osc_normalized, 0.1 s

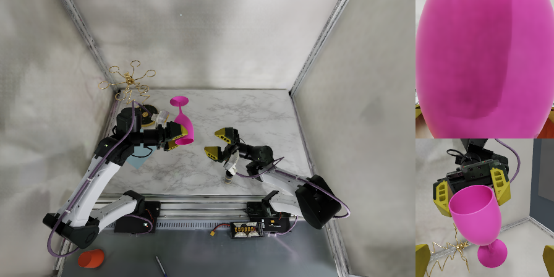R 180 -27 337, 8 93 37, 14 -38 92, 92. L 187 75 356, 19 -94 -28, -8 -30 95, 73. Camera -159 -6 948, 50 -1 -87, 0 -100 1

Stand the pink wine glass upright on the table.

[0.000, 0.000, 0.000, 0.000, 0.000, 0.000, -1.00, -0.065, -0.067, 0.036, 0.024, 0.064, -0.054, 0.32]
